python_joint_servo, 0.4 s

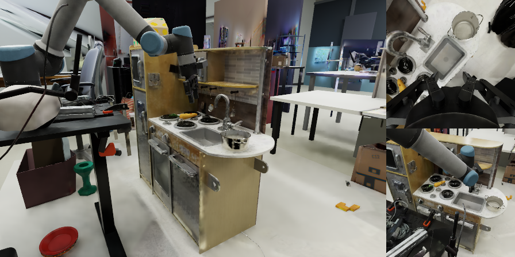R joints -212 -54 99 -144 -86 14, 648 -226 263, 18 -4 -98, -71 -70 -10, 66. Camera 150 -1117 437, 46 84 -30, 87 -48 0
arm.servo_j([-3.699, -0.946, 1.721, -2.521, -1.503, 0.248])
arm.gripper.move(0.066)

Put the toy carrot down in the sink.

arm.servo_j([-3.406, -0.729, 1.680, -2.928, -1.632, 0.247])
